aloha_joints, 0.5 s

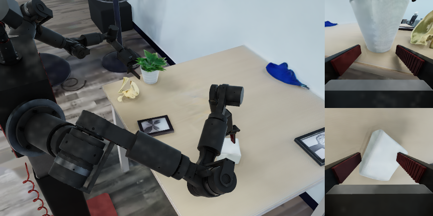R joints -52 51 76 -91 49 96 -50, 604 -305 40, 29 1 -96, 96 0 29, 86. L joints 51 71 -132 -32 -78 93 103, 555 376 15, 24 -94 -24, -97 -25 0, 86. Camera -9 -903 985, 35 66 -66, 89 -46 0
[0.898, 1.237, -2.302, -0.554, -1.354, 1.620, 1.794, 1.00, -0.905, 0.886, 1.328, -1.591, 0.862, 1.673, -0.872, 1.00]

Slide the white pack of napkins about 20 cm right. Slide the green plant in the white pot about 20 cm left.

[0.995, 1.226, -2.263, -0.795, -1.357, 1.654, 1.636, 1.00, -0.851, 0.841, 1.366, -1.650, 0.924, 1.799, -0.839, 1.00]
